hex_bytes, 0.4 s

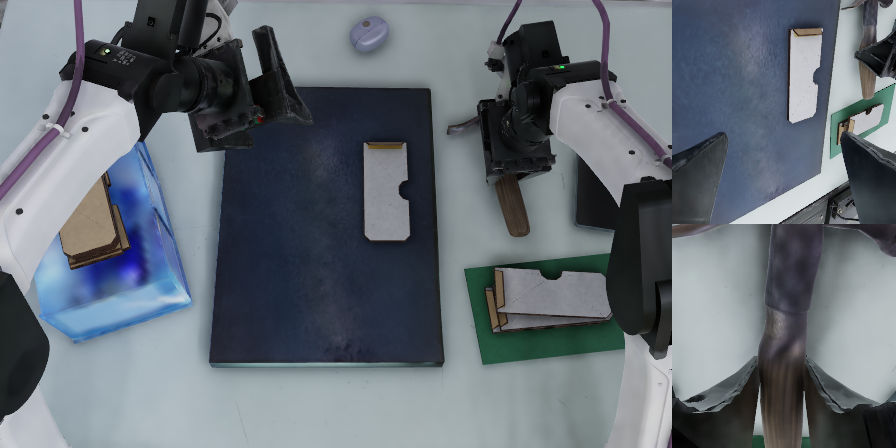R 232 857 439, -6 96 26, 99 3 10, 31. L -75 703 426, 51 75 41, 82 -57 1, 84. Camera 880, 0 92 39, 100 0 0

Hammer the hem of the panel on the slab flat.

85169663BAA79C6A23C9280080080080080080004F
